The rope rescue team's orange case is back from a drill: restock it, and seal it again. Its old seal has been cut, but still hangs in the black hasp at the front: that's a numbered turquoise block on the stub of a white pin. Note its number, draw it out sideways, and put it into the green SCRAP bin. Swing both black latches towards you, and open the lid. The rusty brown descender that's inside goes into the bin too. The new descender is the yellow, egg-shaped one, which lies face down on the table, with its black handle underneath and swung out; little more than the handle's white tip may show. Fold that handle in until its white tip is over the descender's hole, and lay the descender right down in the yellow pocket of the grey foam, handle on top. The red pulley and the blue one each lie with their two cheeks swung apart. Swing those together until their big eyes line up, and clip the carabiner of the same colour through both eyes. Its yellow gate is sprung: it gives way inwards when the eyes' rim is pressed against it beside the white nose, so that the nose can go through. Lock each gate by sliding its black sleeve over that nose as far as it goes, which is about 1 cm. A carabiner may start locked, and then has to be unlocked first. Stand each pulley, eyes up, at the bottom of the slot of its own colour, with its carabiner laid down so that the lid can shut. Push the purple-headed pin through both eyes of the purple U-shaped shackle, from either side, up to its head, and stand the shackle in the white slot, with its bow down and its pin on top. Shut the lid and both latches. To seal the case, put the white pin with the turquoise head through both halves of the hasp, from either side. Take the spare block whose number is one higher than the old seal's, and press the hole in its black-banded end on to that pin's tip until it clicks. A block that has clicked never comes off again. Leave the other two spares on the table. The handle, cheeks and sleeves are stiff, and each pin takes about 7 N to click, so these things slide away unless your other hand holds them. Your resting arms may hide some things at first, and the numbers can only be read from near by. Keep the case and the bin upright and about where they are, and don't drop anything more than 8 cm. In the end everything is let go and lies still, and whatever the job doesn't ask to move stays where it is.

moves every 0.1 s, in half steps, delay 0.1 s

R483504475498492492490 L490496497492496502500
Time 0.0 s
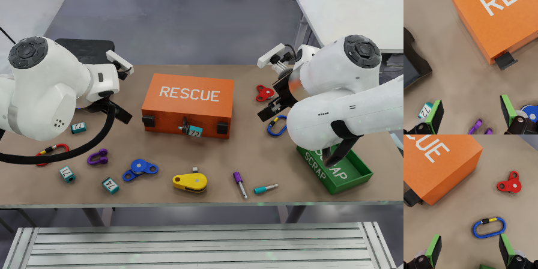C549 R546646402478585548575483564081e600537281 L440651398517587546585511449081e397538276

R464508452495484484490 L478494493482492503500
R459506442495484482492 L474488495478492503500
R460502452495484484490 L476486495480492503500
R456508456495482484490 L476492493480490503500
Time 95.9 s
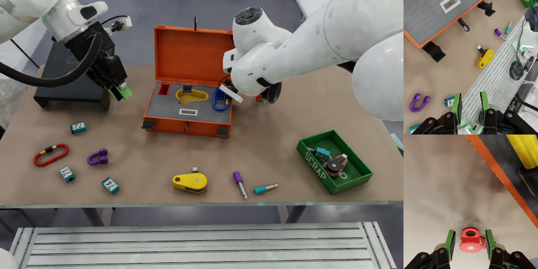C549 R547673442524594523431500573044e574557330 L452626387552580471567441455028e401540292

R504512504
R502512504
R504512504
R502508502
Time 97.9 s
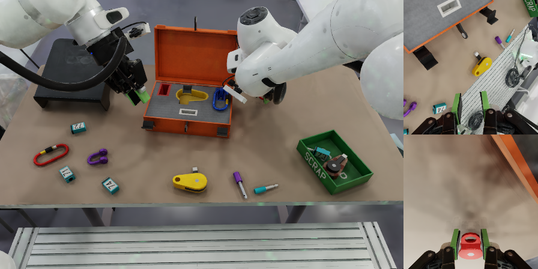C549 R550671439525594523432500573030e577554327 L463630387549582470575443466027e402540295

R534494434502494500490 L564522507489484513494
R530490433502488500490 L568524508489484513500
R524490433500480500490 L563522511489482513500
R520492433500480502490 L563522511489482513500
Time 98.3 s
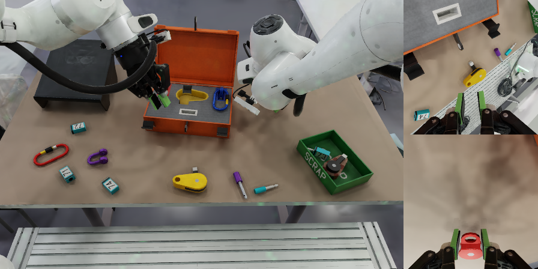C549 R556669426523594524427501568030e583547318 L476634388545584469584449482020e405543302

R516490433500480502490 L564522509489482513492
R510490430500478502490 L564522509489482515492
R506490430500480502490 L564522509491484516494
R500488430502480500490 L566524509491482516500
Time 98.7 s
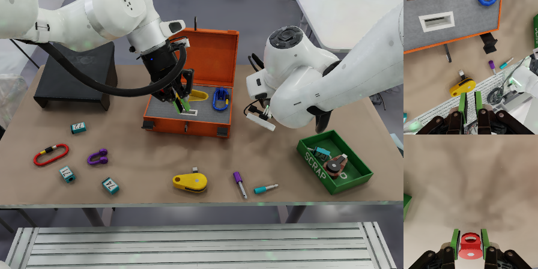C549 R558667410518595527416500555030e591541307 L491640390539586468591458499011e409546310

R494488430502478500490 L566524509491480514500
R488492429500480500490 L561522511491482514500
R485490433500480500490 L563522511491482514492
R477488437502480500490 L565522511491482516492
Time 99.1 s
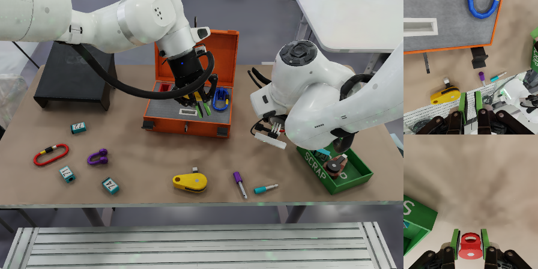C549 R556666397514595530409500541030e598538296 L504644391536588467593468515009e415552318

R473490435502480500490 L564524507491482516495
R471490436502480500490 L564524509491482516500
R465490442502482500490 L562522509491482516500
R463490444502482500490 L564522509491482516500
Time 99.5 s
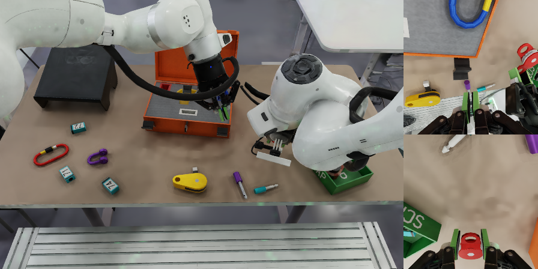C549 R550664385510594532404500529030e602537289 L516648392531589466593478528003e421558324

R461492444502490500490 L566522509493482516490
R459492446 L563522511493482516496
R457492448 L564522509493482516496
R476494471 L560526507493482514500
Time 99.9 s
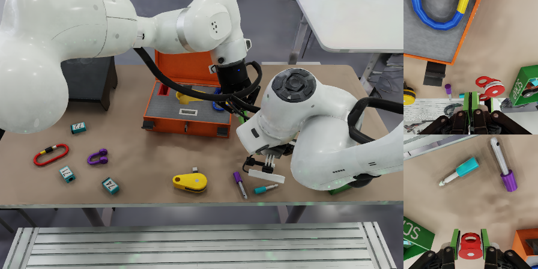C549 R540662373508594533403499523030e605537284 L531654393526590465590491544000e432570331

R498496492 L554526507495486514500
R506498502 L544522504495488512500
L536516504497490510500
L518520499
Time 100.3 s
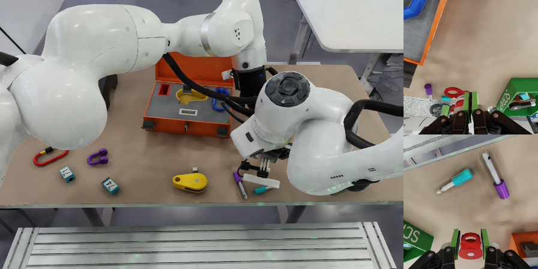C549 R540662372508594533403500524030e605537283 L541658394523591464585499553000e440580334

L506522494
L502522494
L502518494
L504514494
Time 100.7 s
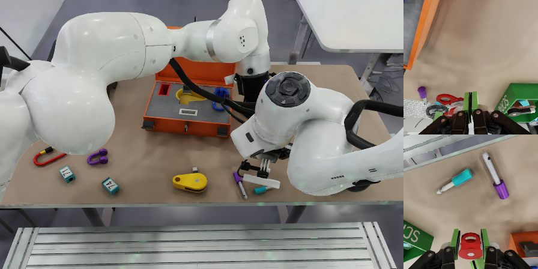C549 R540662372508594533403500524030e605537282 L542662393522591465585500553000e442582334

L504514494
L504514494
L504516494
L504512496
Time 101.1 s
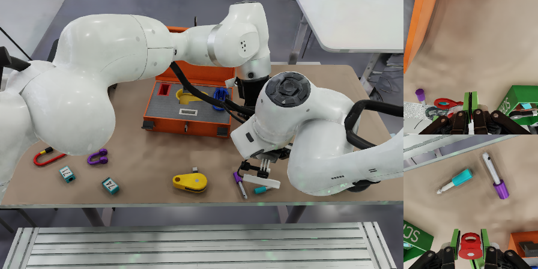C549 R540662372508594533403500524030e605537282 L543664392522591465585500553000e442582334

L502506498
hold
hold
L488500497
L476498493498502498500
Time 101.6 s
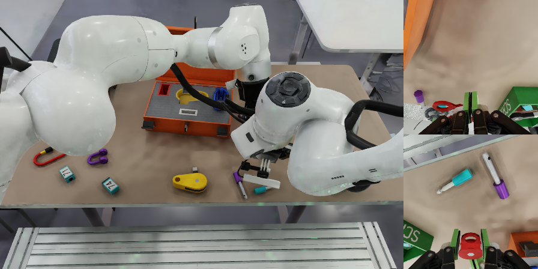C549 R540662372508594534403500524030e605537282 L542665392522591465585500553000e441581334

L469498488
L471500486
L477504479
L479504475
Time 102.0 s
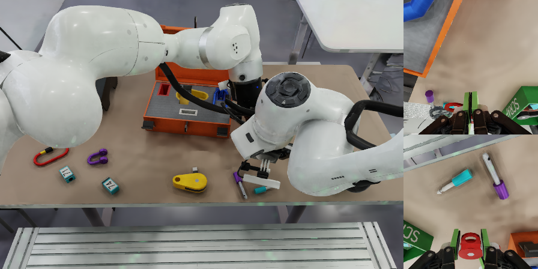C549 R539662372508594534403499523030e605537282 L537665390522591464585500552000e438576332

L481502471
L484500469
L493500480
L498500492
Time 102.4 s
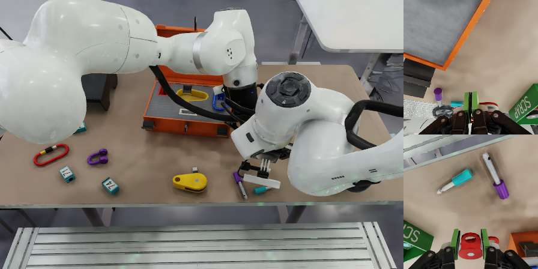C549 R540662372508594534403500524030e605537282 L533665385522591464585500552000e435570330

L493490516
L484478533
R500518500 L480456539
R500534500 L482446533
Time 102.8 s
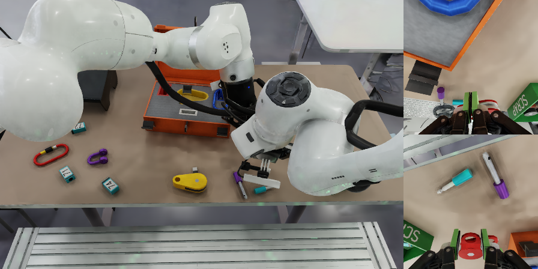C549 R540662372508594533403500524030e605537283 L530660390523590464585499553000e434570330

R498532502 L493462516
R498522502 L491468510
R498516502 L494470508
R500522500 L491462512
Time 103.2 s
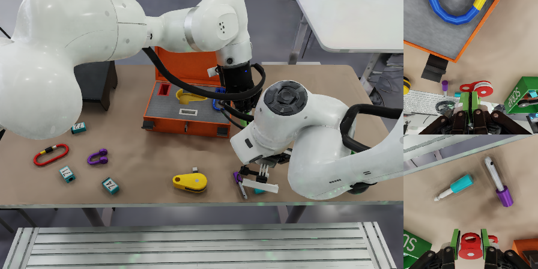C549 R540668372508594533403500524030e602537286 L529652393523590464585499552000e433570331

R498522500 L491468510
R498514500 L496480506
R498514500 L500492502
R500516500
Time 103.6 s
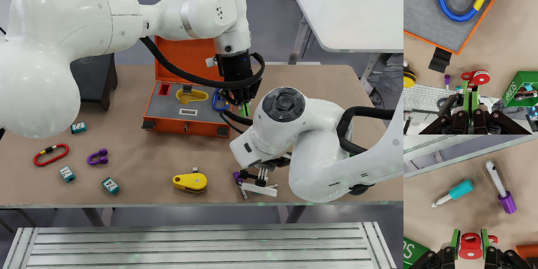C549 R540671372508594533403500524030e600537288 L528646395523590464585499552000e433569331

R498518500 L500504500
R498516500
R498518500
R498516502
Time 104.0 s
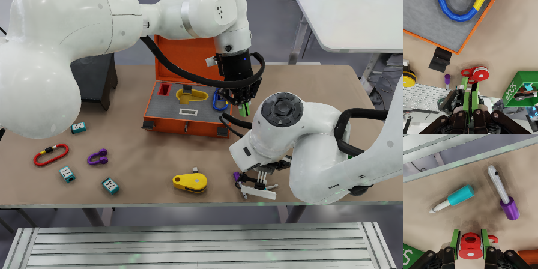C549 R540674372508594533403500524030e598537290 L528646395523590464585500552000e433570331

R498508502
hold
hold
hold
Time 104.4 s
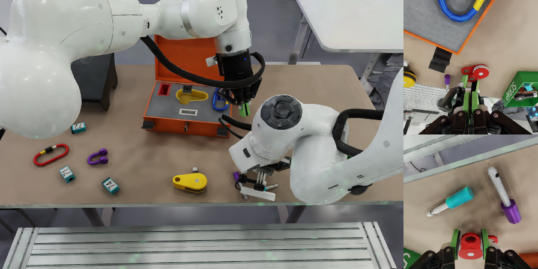C549 R540675372508594533403499524030e597537292 L528647395522590464585500552000e432569330

hold
R500502498500500500514 L470506496506508498500
R500502500500500500506 L440510493512516495500
R500502500500500500506 L421510488515518491500
L453504488508510494500
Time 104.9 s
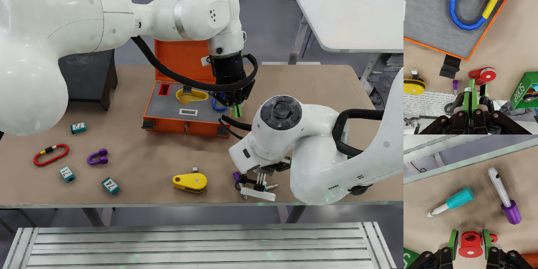C549 R540675372508594533403500524036e597537292 L518648394522592468590494544000e428563327

L463508488506510494514
L452512489510518495505
L422514490512518493500
L450504491508510494494
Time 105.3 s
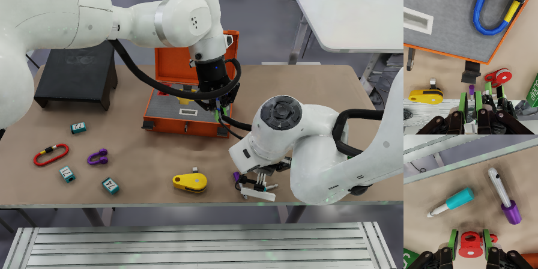C549 R540675372508594533403500524036e597537292 L507650393522593472594488533005e422556321

L462508490508510494500
L452514489510518495500
L423514488512520495500
L450502489508510496495
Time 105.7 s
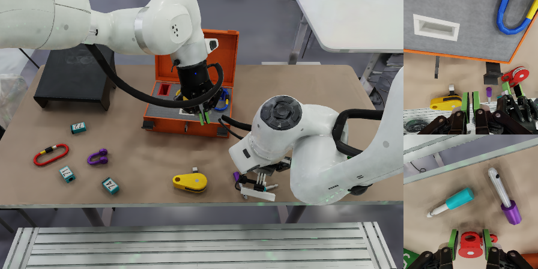C549 R540675372508594533403500524036e597537291 L496651391522595476596483521005e417550315

R498486496500504500505 L461506488508510496514
R496474492500506500505 L450512489512518495506
R495464488500506498500 L422514490514520495506
R499478490 L452504491508510496500
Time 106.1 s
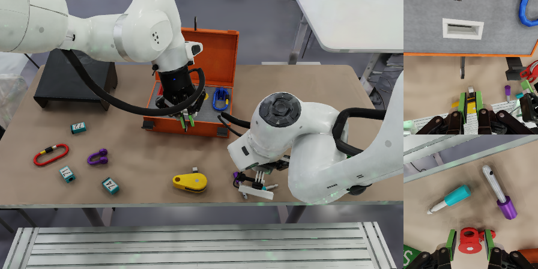C549 R539672371509594534404499526041e598537290 L487653390522595480597480511010e413547309

R500492500498512500518 L463506488506510496500
R498500508498522500518 L450512491510518497500
R491496510500524498516 L421514488514520495500
R492498504500514498508 L452506489508510496500
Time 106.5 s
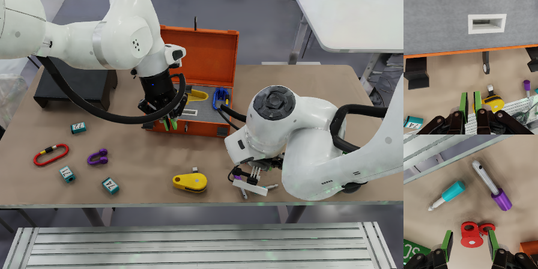C549 R538670372513594532408500539059e598537289 L474655388522596485597477496009e409543302

R496498502500514498518 L463506488508510496505
R498498506500520500518 L450512491510518499505
R491498510500524498516 L423514488514520497500
R494500504500514498507 L450506489508510498500
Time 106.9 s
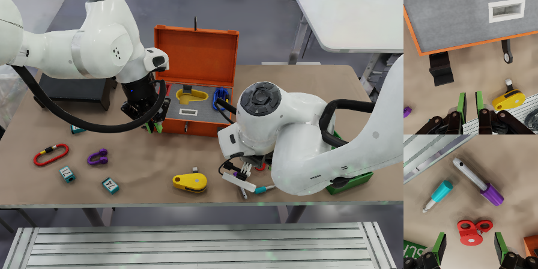C549 R537670374518593531414500551077e595537291 L463656387522597489596477484014e406541296

R496498504500514498504 L460506490508510498500
R496496504502520500500 L450510491510518499500
R494496508502524498505 L422514490514520497500
R494498504502514498500 L452508489508510498500
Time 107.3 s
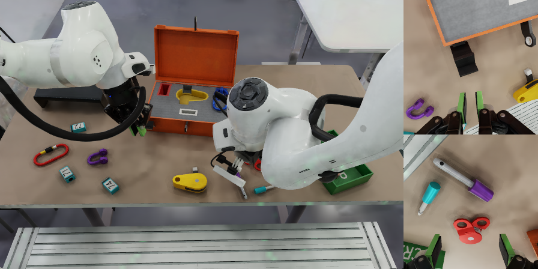C549 R536669375522593530420499560081e593538293 L454657386522597492594477473014e404540291

L460508490508512498505
L450510491512518501505
L421512488514520499500
L453506488508512498500
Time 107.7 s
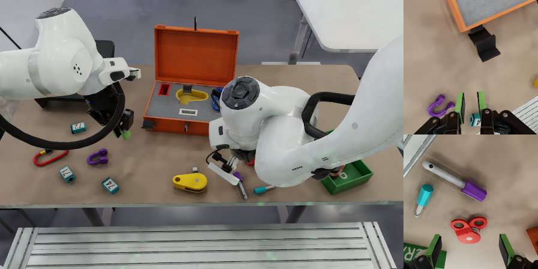C549 R536669375524593529423500563081e592538294 L440659384522598498589479459019e401539285

L460506492508510498500
L448512493510516501500
L423516486514520501500
L453506488508512500500
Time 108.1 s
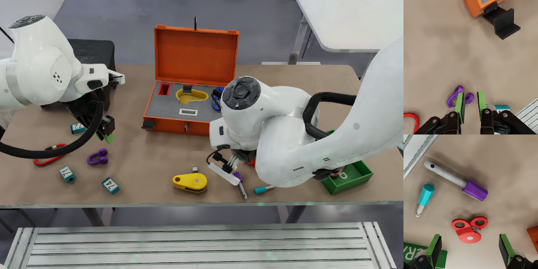C549 R536669375524593529423500563081e592538294 L429661382522598502584482448019e399538280

L460506492508512500500
L448510493510518503500
L423514488514520503500
L453506488510510501500
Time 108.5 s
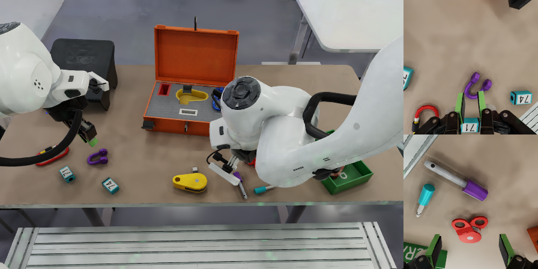C549 R536669375524593529423500563081e592538294 L419663381521598506577487438019e397538276

L460506490508510500500
L448510491510518503500
L429514488512518503500
L453508488508512500500
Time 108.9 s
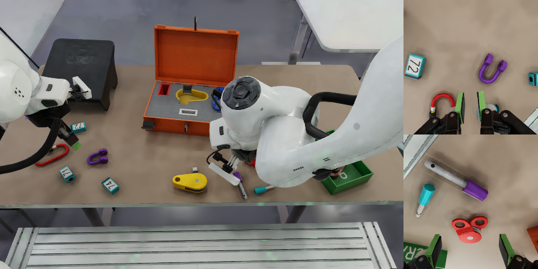C549 R536669375524593529423500563081e592538294 L410664380521597510571492430019e395538273

L470504492506510500500
L470506494506510502500
L464508492508508502500
L470506490506508502500
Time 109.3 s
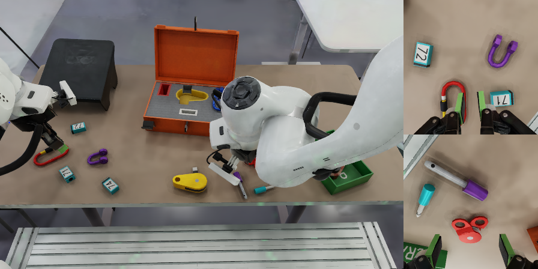C549 R536669375524593529423500563081e592538294 L401665379521597513565496424019e393538271

L480502493504506500500
L482502495502504500500
L484504495504504500500
L484504495504504502500
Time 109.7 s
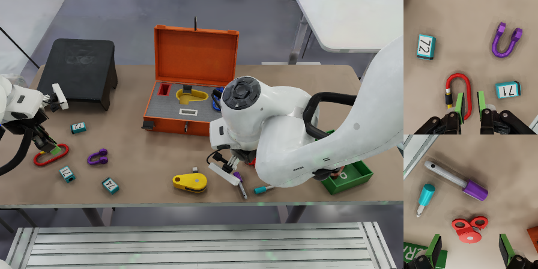C549 R536669375524593529423500563081e592538294 L398666378521597515562498422019e392539270

L484504495504504502500
L486502495502504500500
L490502495
L496502496
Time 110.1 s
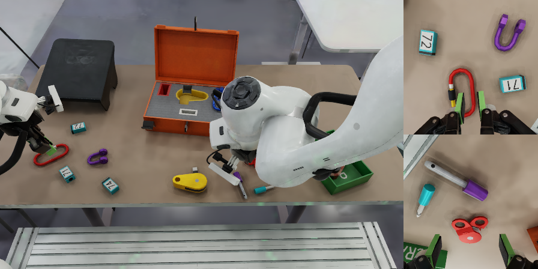C549 R536669375524593529423500563081e592538294 L395666378521597516560500420019e392539270

L502500496
L502500496
L502500496
hold
hold
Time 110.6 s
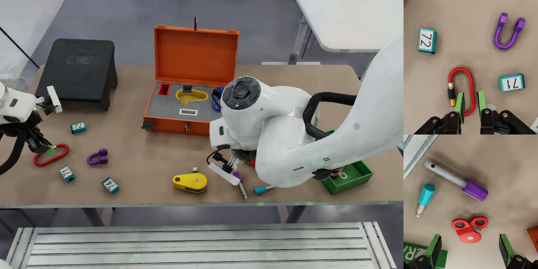C549 R536669375524593529423500563081e592538294 L395666377521596516560500420019e392539270

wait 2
R504518504 L504520502
R510530509 L508536506
R507528510 L508536506
R503524510 L504524508
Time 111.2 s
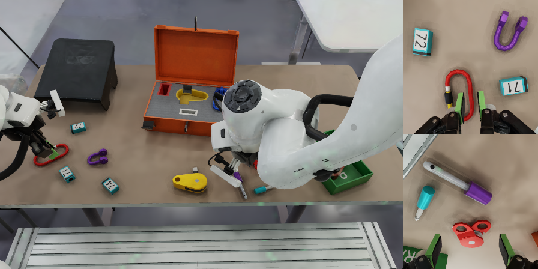C549 R538673376524593529423500563081e591539296 L396672378521597516560500420019e392538274

R502520508 L502514506500502500500
R503526510 L504518504
R503522510 L504520506
R502512508 L502510504
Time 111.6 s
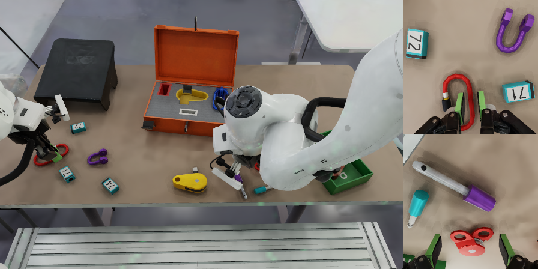C549 R539677377524593529423500563081e589539299 L397675378521597516560500420019e392538278

R498502502500502500487 L500508504
R496498502500502500487 L502510504
R496494500500500500477 L502510504
R496494498500500500485 L500504504
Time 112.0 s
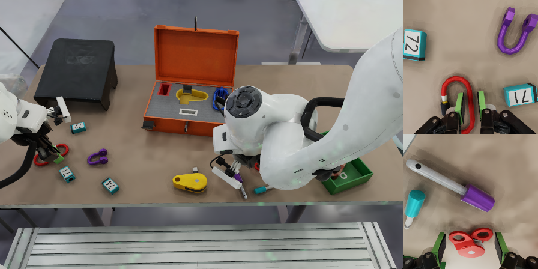C549 R538677377524593529423500564069e589539299 L397676378521597516560500420019e392538280

R498494498500500500475 L500498504500500500481
R500496498500500500481 L500500500500500500481
R498498498500500500477 L500500500500500500484
R498498498500500500485 L500500500500500500492
